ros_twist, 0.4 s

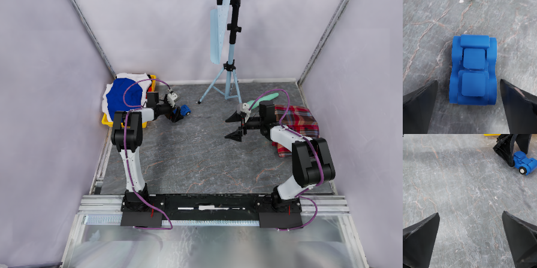R 316 -85 162, 9 98 -17, 100 -9 -1, 84. L 510 179 30, 51 -69 -52, -80 -60 1, 82. Camera -168 1 957, 49 4 -87, 1 -100 -4

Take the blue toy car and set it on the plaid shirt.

right_twist: {linear: {x: 0.000, y: 0.000, z: 0.000}, angular: {x: 0.00, y: 0.00, z: 0.00}}
right_gripper: {position: 0.084}
left_twist: {linear: {x: 0.001, y: 0.000, z: -0.001}, angular: {x: 0.01, y: 0.00, z: 0.01}}
left_gripper: {position: 0.080}
